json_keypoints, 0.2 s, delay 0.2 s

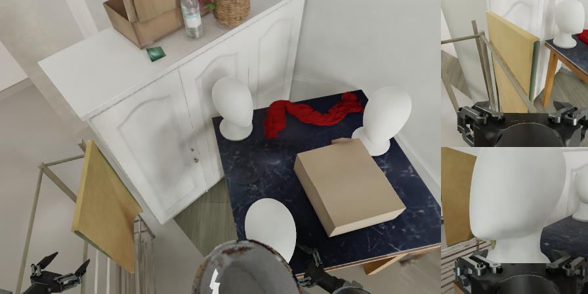R 228 -183 76, 73 66 -18, 67 -74 0, 103. L 302 458 274, 76 -30 -57, -38 -93 -2, 103. Camera -8 8 1117, 58 -4 -82, -17 -98 -8
{"right": {"points": [140.0, -261.4, 97.4, 186.9, -136.9, 75.9, 268.8, -228.3, 75.6]}, "left": {"points": [210.1, 493.7, 343.0, 278.6, 400.6, 273.4, 325.0, 514.7, 275.4]}}

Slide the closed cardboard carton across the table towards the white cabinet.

{"right": {"points": [123.8, -294.5, 130.1, 167.6, -170.4, 100.7, 251.8, -260.3, 104.8]}, "left": {"points": [206.8, 474.9, 375.3, 270.8, 383.7, 299.2, 325.4, 493.2, 313.6]}}
